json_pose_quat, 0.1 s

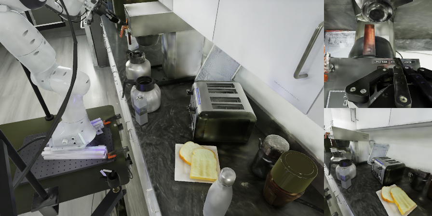R 326 409 357, 76 -3 -65, 4 100 0, 0. Camera 178 -796 737, 23 72 -65, 95 -31 0
{"arm": {"position": [0.326, 0.409, 0.357], "rotation": [0.420, 0.017, 0.907, -0.009], "gripper": 0.000}}

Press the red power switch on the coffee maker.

{"arm": {"position": [0.337, 0.409, 0.357], "rotation": [0.421, 0.017, 0.907, -0.009]}}
